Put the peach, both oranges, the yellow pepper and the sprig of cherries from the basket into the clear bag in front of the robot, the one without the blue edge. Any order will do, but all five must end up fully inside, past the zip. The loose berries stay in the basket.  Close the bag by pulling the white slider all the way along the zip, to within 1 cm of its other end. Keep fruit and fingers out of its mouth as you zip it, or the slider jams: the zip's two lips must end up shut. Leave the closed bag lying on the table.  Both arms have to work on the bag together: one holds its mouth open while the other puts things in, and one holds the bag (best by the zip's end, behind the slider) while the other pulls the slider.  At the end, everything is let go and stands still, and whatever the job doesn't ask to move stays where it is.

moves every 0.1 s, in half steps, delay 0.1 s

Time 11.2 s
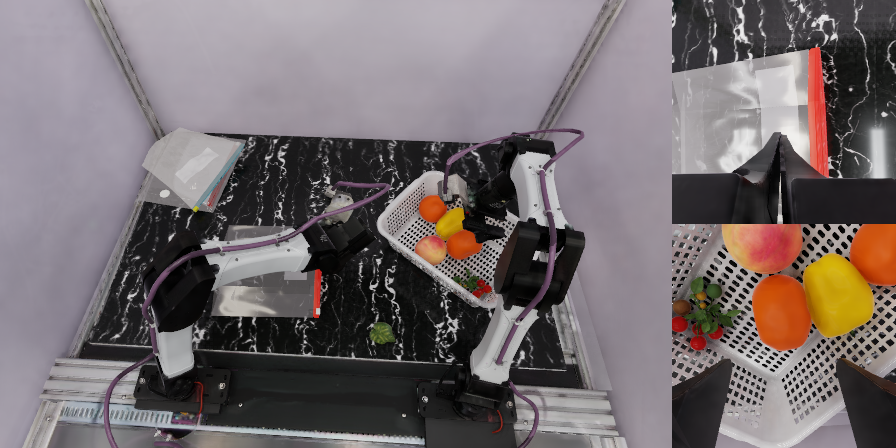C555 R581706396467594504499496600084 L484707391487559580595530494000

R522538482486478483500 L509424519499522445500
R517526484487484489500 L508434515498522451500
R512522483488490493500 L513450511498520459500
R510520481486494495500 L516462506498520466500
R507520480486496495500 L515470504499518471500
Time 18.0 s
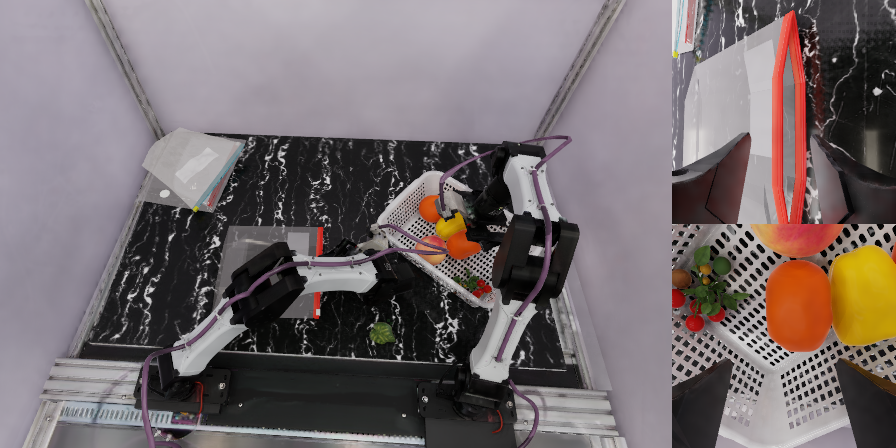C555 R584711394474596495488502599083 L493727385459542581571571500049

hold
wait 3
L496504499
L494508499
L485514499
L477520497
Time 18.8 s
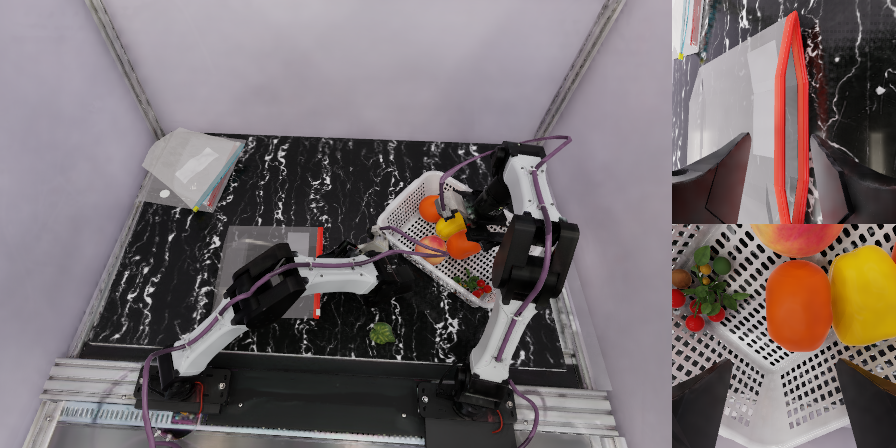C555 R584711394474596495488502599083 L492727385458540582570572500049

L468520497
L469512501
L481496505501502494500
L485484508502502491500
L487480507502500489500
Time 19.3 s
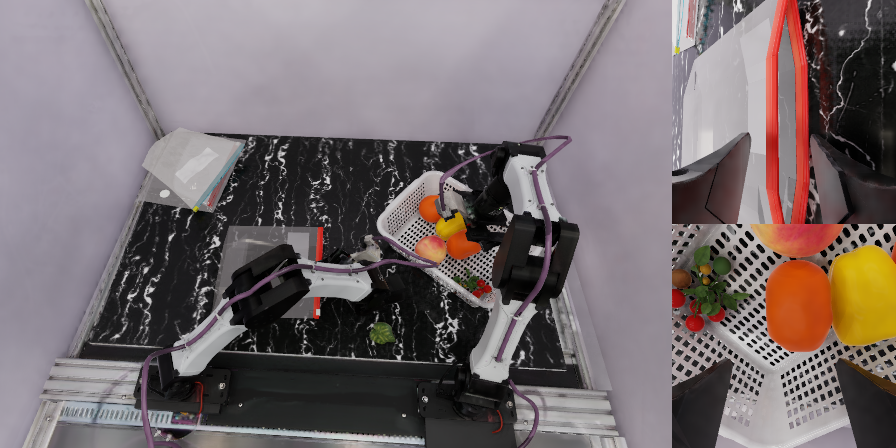C555 R584711394474596495488502599083 L487733383458539582567574499049

L483482508500500492500
L481482509500500492500
L480482509498500492500
L479484507499500494500
L485482508499500494500
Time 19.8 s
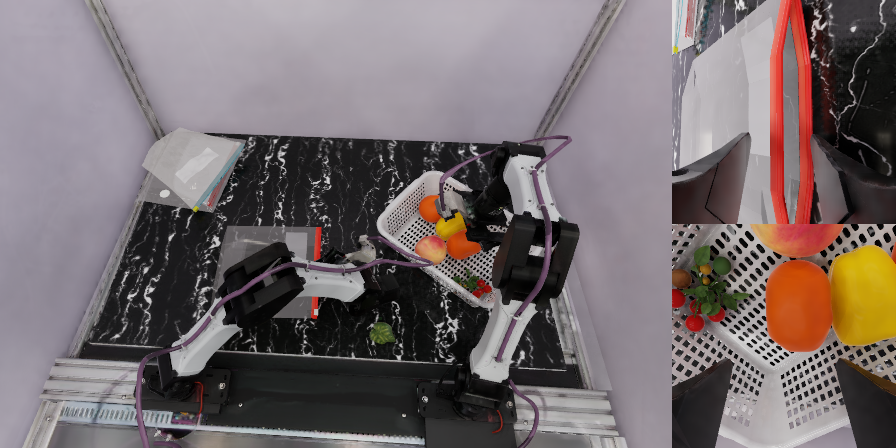C555 R584711394474596495488502599083 L485733384459539582568573499049

L491482506499500494500
L495482505499500494500
L493482506499498494500
L493482506499498494500
L493482506498498492500
L495484503499500494500
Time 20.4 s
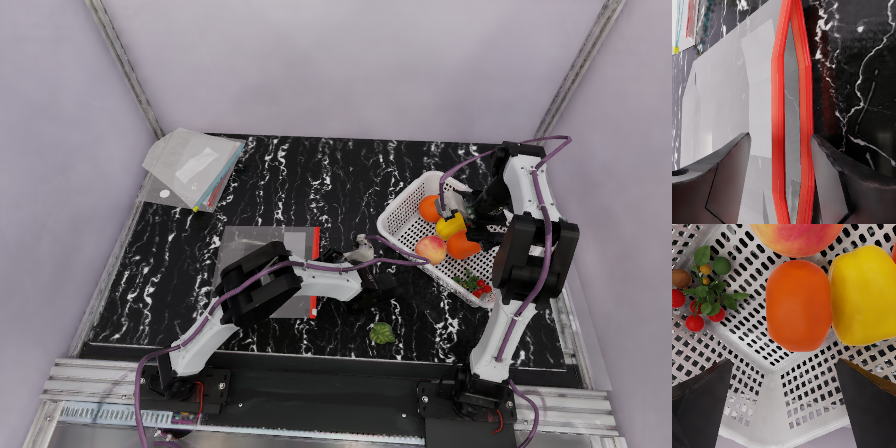C555 R584711394474596495488502599083 L484732384459539582568573499049

L498490500
hold
L501508498
L499512496
L499510496
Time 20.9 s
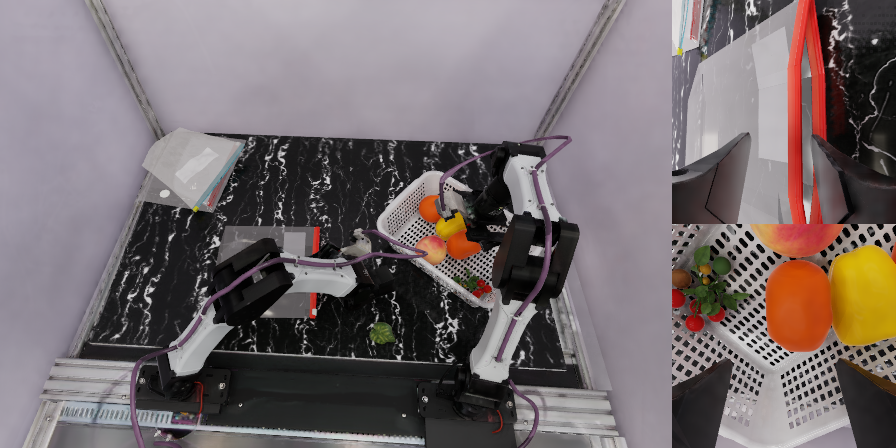C555 R584711395474596495488502599083 L483729385459540582570572499049

L499508496
L500506498
L500506498
L500504498
L500504498
L500504500
L500504500
L500504500
L500504500
L500504500
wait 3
L496504499
L492502500
L488502501500498502492
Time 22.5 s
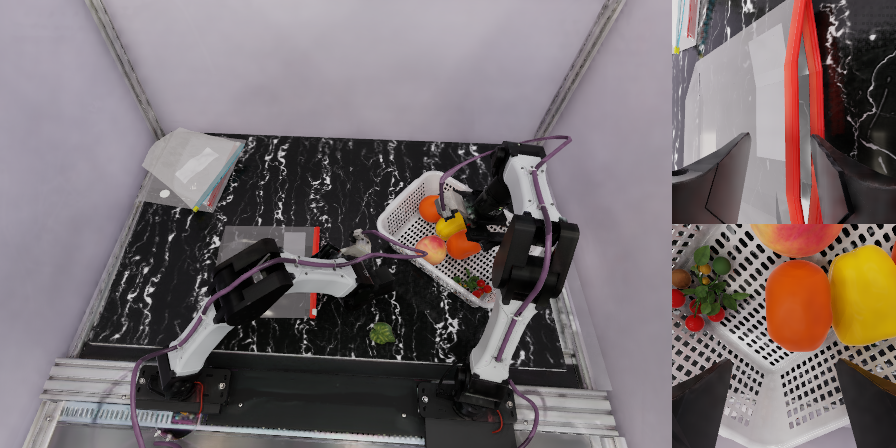C555 R584711395474596495488502599083 L483730385459541582570572499049

L488500501502498500492
L497498503502498500477
L500502502502498500482
L509502504502498500471
L514506505503498497483
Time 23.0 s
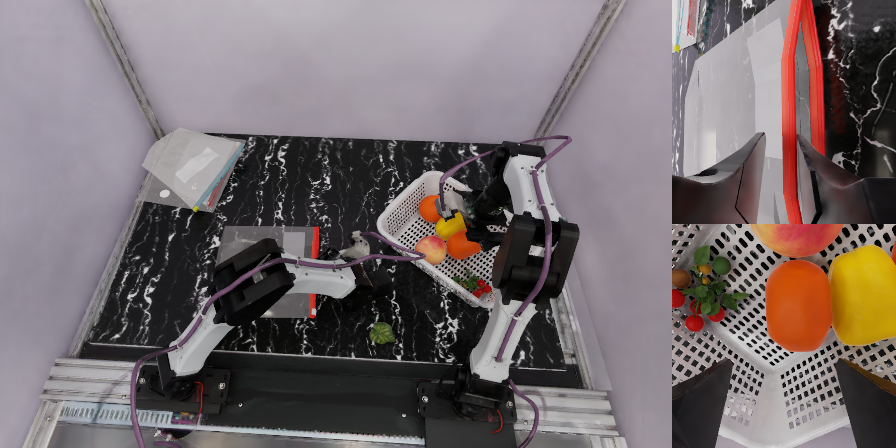C555 R584711395474596495488502599083 L482732384459541581569573498022

L515502504503498497489
L517498504503498495492
L519496504505498495492
L517494504505500495500
L515496501
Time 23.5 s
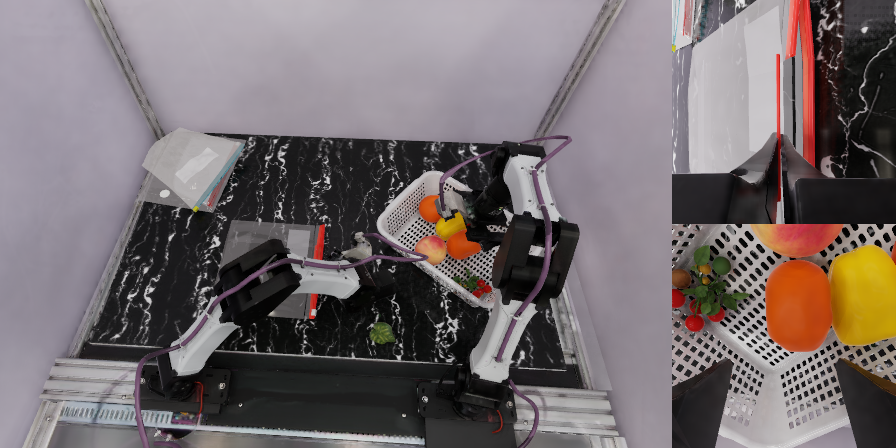C555 R584711395474596495488502599083 L483734385458541581568573498001

L513492501
L513492501
L513492501
L513492501
L511492502
L508494500
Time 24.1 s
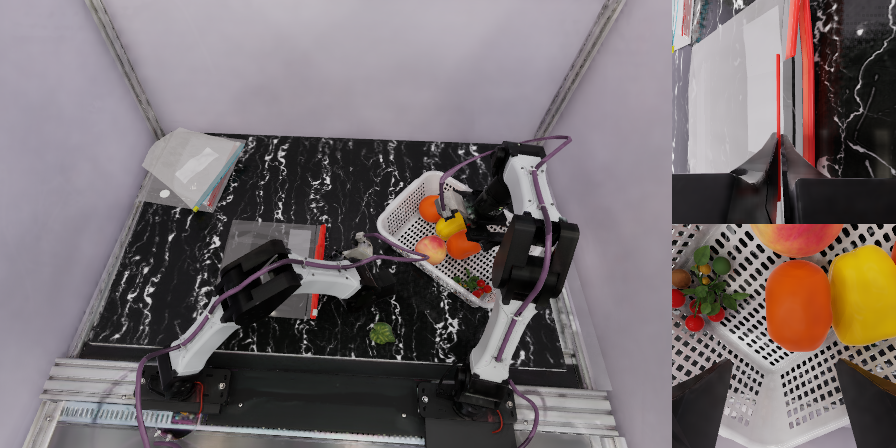C555 R584711395474596495488502599083 L484733385459541581569572499001

L502496500
hold
hold
L499496502
L499496502
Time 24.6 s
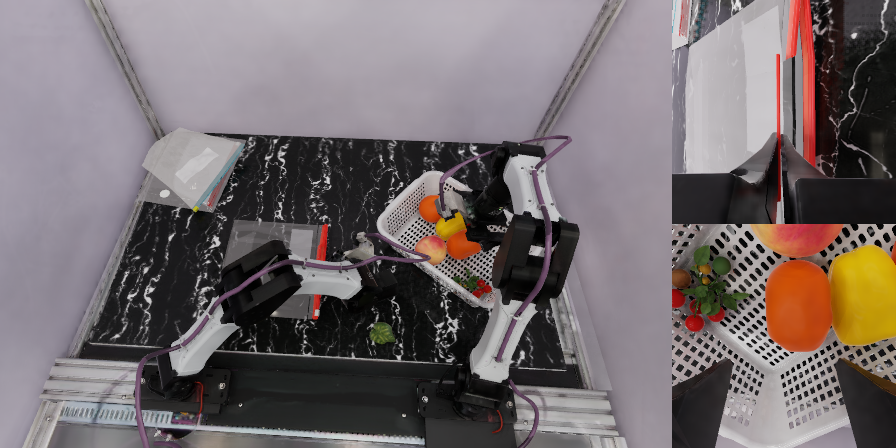C555 R584711395474596495488502599083 L485733385459541582570571499001

L499496502
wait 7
L500490500499500494499
L499480502498502490499
L499454504497504478499
L498428507495506464499
L499404513492508450499
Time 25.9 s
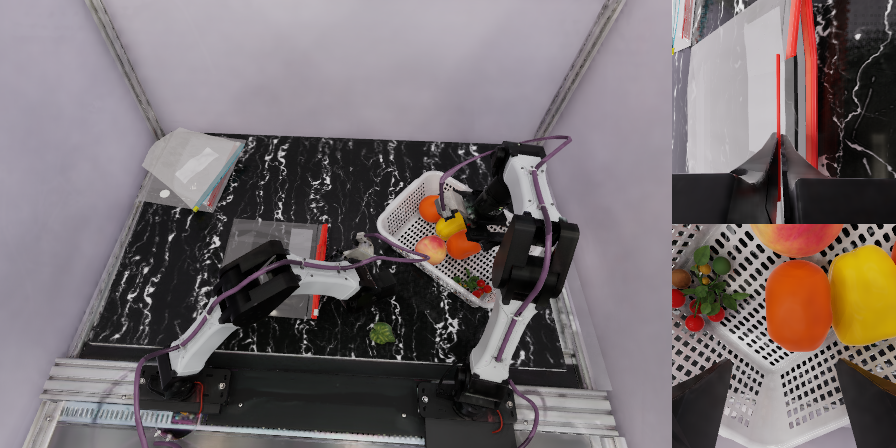C555 R584711395474596495488502599083 L484731385461541582570571499001

L504398517492510442499
L505410521490512441499
L505428519488516443499
L508440517486518444499
L511438518486520444499
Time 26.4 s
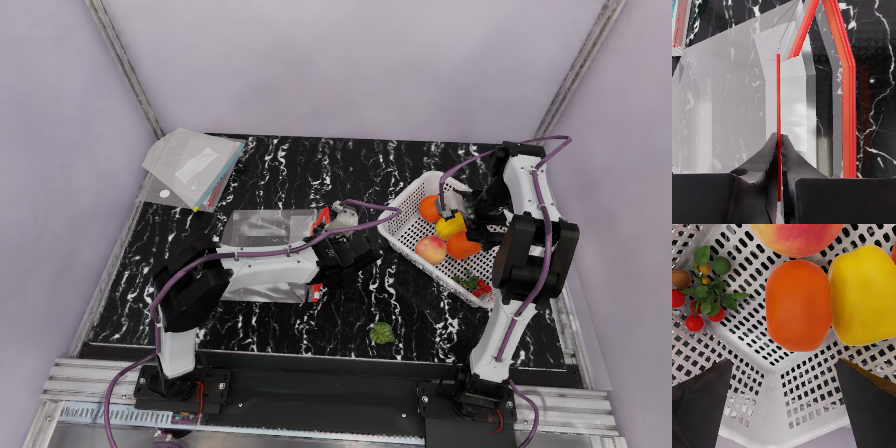C555 R584711395474596495488502599083 L481711388478552583590544496001

L514432517488522441499
L516428517490524441499
L518428514490524441499
L522428513492526440499
L524430513492526442499
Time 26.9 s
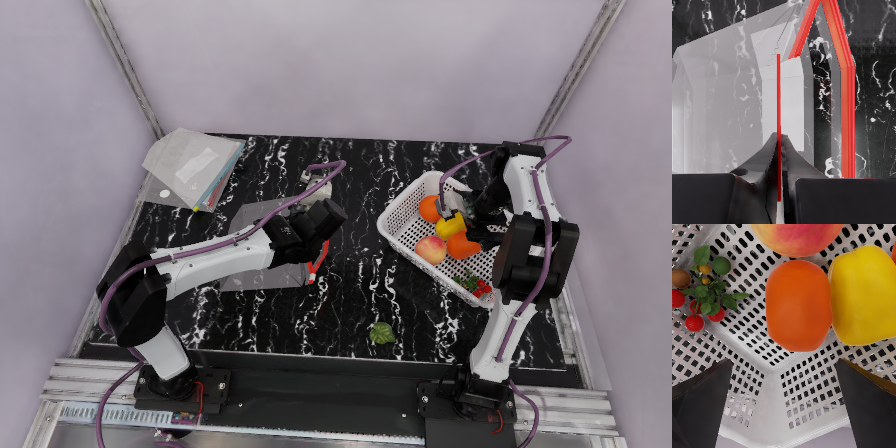C555 R584711395474596495488502599083 L479697393500559581599514491001

L523432511492526442499
L526444506495524452499
L530452503496524460499
L533464498499520469499
L534470496502518475499
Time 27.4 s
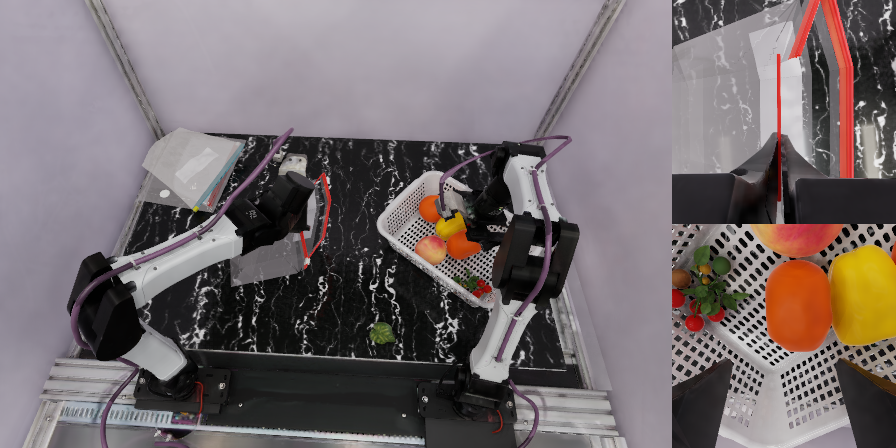C555 R584711395474596495488502599083 L478691395516562577599493486001

L531470499505514478499
L527468500505512480499
L523468503505512480499
L523468503506510482499
L521470501506510484499
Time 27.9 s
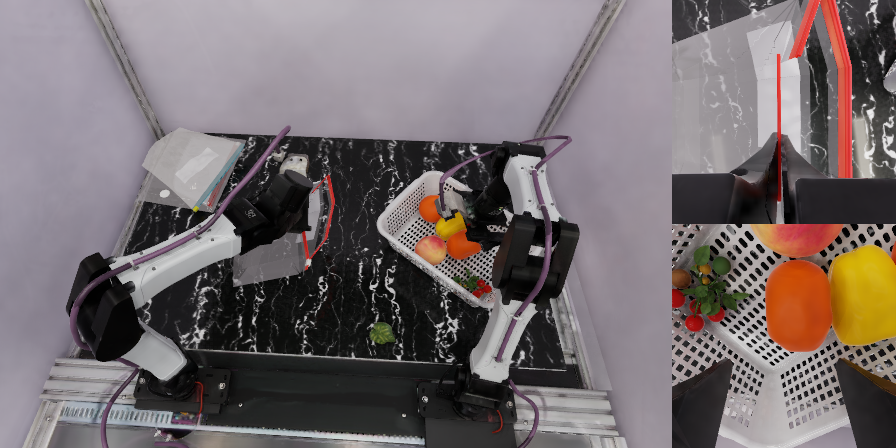C555 R584711395474596495488502599083 L480689395521561576598489482001

L515478503505508488499
L511492502502504493499
L504502501
L500510500
L498512499
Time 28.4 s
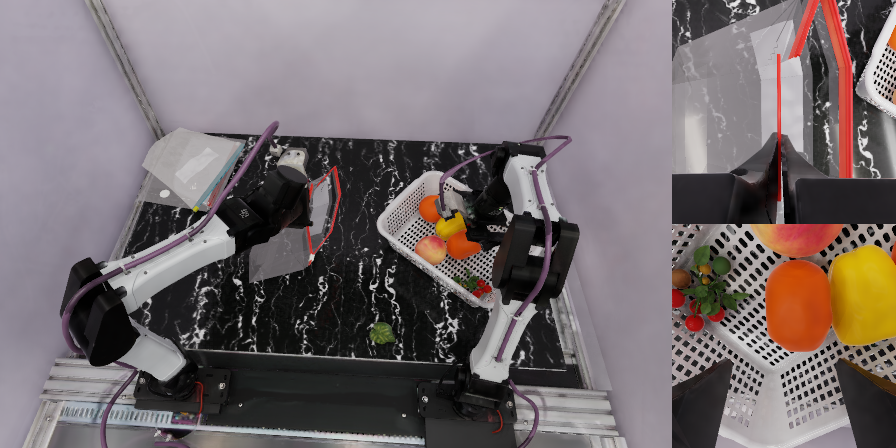C555 R584711395474596495488502599083 L483685395527557577596482479001

L496512499
L498512499
L496510499
L498508499
L496508501
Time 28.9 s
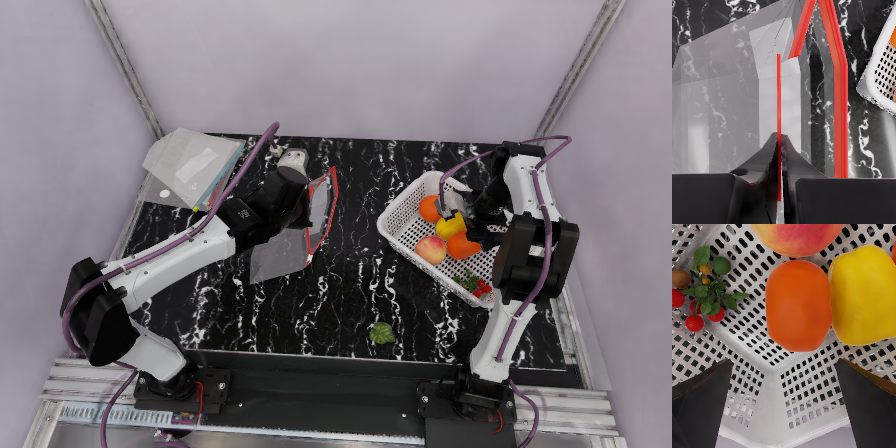C555 R584711395474596495488502599083 L483686395527558577596483479001

L496506501
L496506501
L498506500
L498506500
L498506500
L498506500
L498506500
L498504500
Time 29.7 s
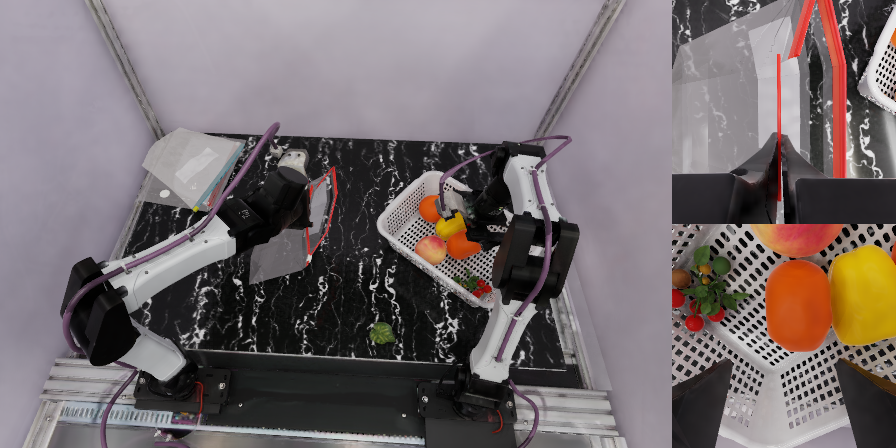C555 R584711395474596495488502599083 L483686395527558577596483479001

hold
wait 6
R496514501501500496500
R494528501501500494500
R490556502502500489500
R487578499500500484500
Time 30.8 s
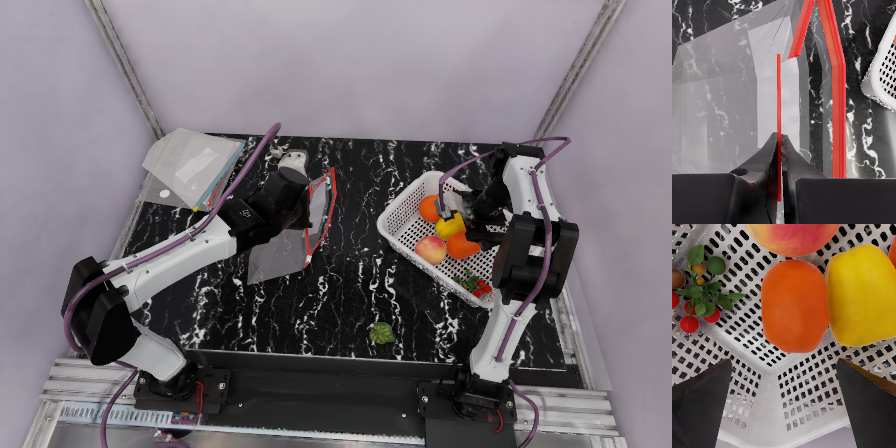C555 R584713395475597496488501599083 L482687395526558577596484479001

R488580501502500483500
R491570506506502484500
R498556507507504488500
R499552502506504490500
R498544500504504493500
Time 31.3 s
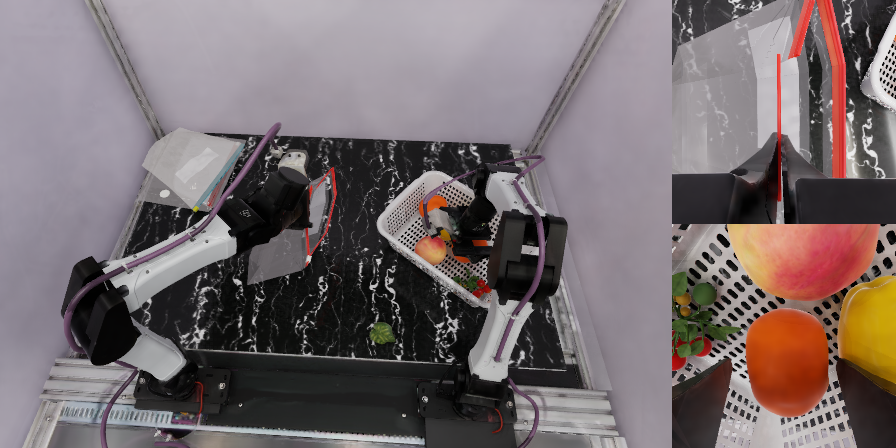C555 R581726394480598495487502599083 L482687395526558577597484479001

R495542497503502495500
R495530497
R497524497
R497516497
R497514497
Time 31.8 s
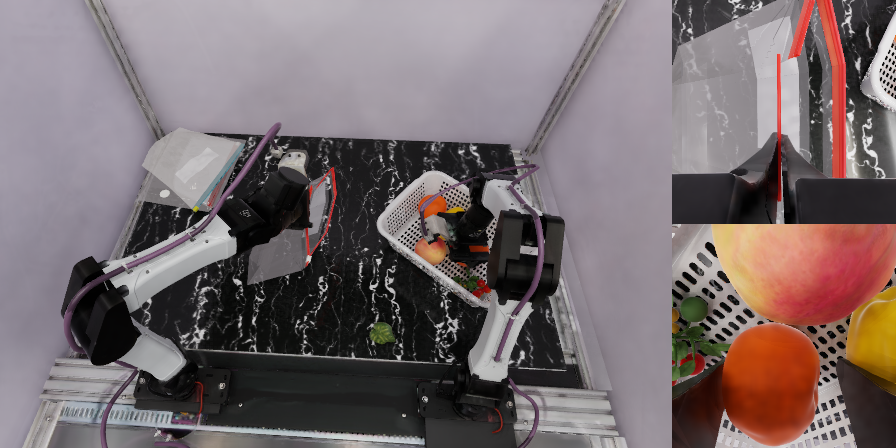C555 R581731394481598497488501599083 L482687395526558577597484479001

R497512497499500496460
R497512495499500496460
R497512495499500496460
R498512492498500499460
R499512494498500499460
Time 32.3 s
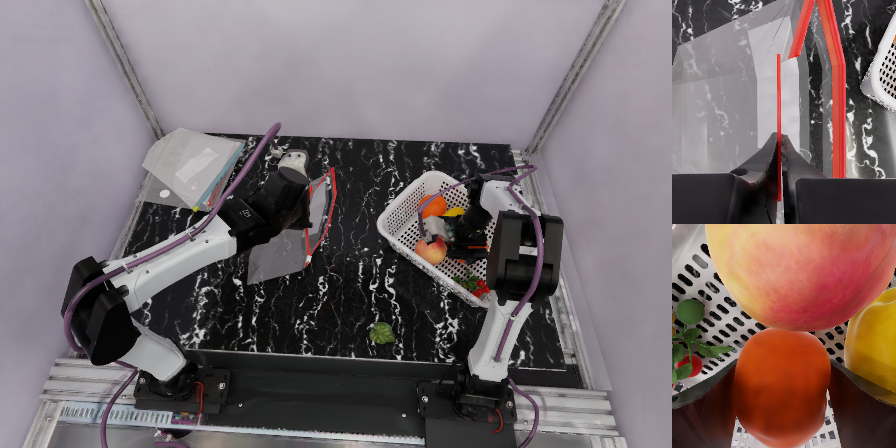C555 R581732394483599498488500599064 L482687395526558577597484479001

R499512494496500501460
R498512492
R498512492
R499502494
R501490494
R501466494
R502442493
R503432497
R504428499
R505442497
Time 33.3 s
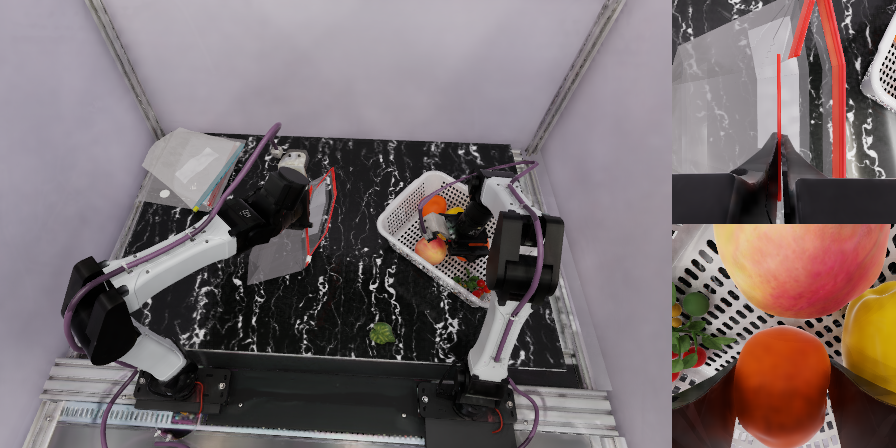C555 R581727395483598497488501599064 L482687395526558577597484479001

R504454493
R504464493
R503466497
R504466499
R504466501
